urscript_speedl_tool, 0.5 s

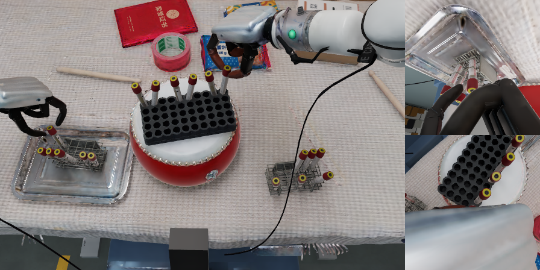R 38 503 442, -35 90 -28, -69 -4 72, 14, tips -12 96 117, -30 111 147, -27 73 82, -42 76 72, -57 80 60. L -343 640 403, 40 82 -41, 66 6 75, 28, tips 8 97 123, 28 123 146, 27 80 87, 42 86 73, 58 86 61. Camera 722, -1 86 51, 100 2 0

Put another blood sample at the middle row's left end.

speedl(in_tool([-0.005, -0.001, 0.011, 0.00, 0.00, 0.00]), a=5) # right
rq_move(255) # right
set_thumb([0.000, 0.000, 0.000]) # right
set_index([0.000, 0.000, 0.000]) # right
set_middle([0.000, 0.000, 0.000]) # right
set_ring([0.000, 0.000, 0.000]) # right
set_little([0.000, 0.000, 0.000]) # right
speedl(in_tool([0.004, 0.001, 0.010, 0.00, -0.01, 0.00]), a=5) # left
rq_move(255) # left
set_thumb([-0.003, 0.004, -0.010]) # left
set_index([0.000, -0.015, -0.005]) # left
set_middle([0.000, 0.000, 0.000]) # left
set_ring([0.000, 0.000, 0.000]) # left
set_little([0.000, 0.000, 0.000]) # left
